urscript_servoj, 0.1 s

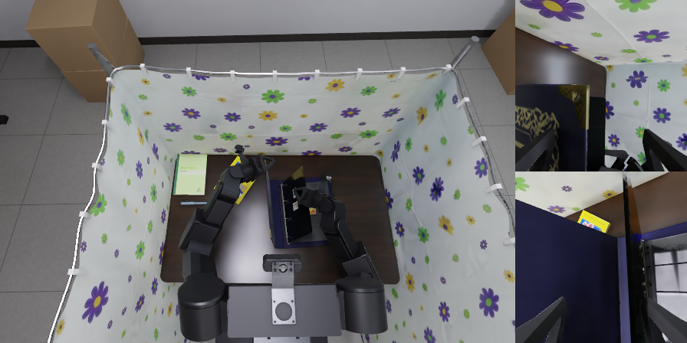R joints -14 19 21 -125 -49 -46 71, 401 -112 217, 57 54 -62, 4 -77 -64, 60. L joints 36 -14 -27 108 86 57 -52, 490 22 287, 46 -76 -45, 4 -49 87, 71. Camera 26 51 1289, 40 1 -92, -1 -100 -1
servoj([-0.2446, 0.3318, 0.3611, -2.1807, -0.8578, -0.8078, 1.2321]) # right
rq_move(102) # right
servoj([0.6336, -0.2381, -0.4640, 1.8883, 1.4977, 0.9994, -0.9154]) # left
rq_move(73) # left

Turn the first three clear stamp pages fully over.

servoj([-0.2609, 0.3442, 0.3548, -2.1974, -0.8584, -0.8073, 1.2340]) # right
rq_move(103) # right
